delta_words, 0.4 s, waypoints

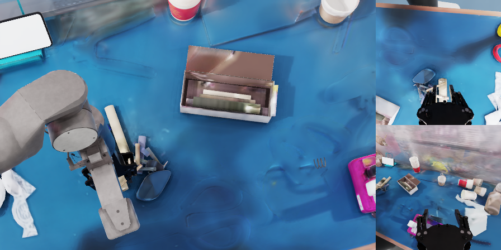R 447 711 185, -45 57 69, 84 1 54, 70. L -124 921 123, 9 97 -23, -93 0 -37, 34. Camera 973, 0 97 24, 100 0 0

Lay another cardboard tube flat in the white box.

L right 2 down 9 near 7 tipaway 0 open 1
